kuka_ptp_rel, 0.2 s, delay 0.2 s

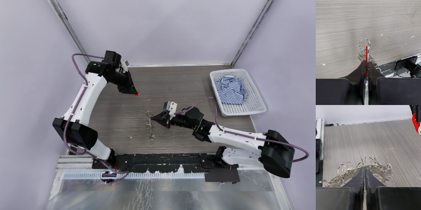R joints 55 69 33 34 -20 -3, 173 51 226, 24 97 -3, 97 -24 4, 2. L joints -14 94 100 -71 19 -27, 316 149 250, 31 -43 -85, 6 -88 47, 3. Camera -112 15 856, 49 2 -87, 0 -100 -3

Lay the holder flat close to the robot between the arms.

R: PTP_REL {A1 -0.73, A2 -1.80, A3 0.10, A4 -5.40, A5 -0.38, A6 -1.30}
R: GRIP(0.0)
L: PTP_REL {A1 -0.23, A2 0.57, A3 -0.05, A4 0.52, A5 -0.09, A6 0.50}
L: GRIP(0.0)
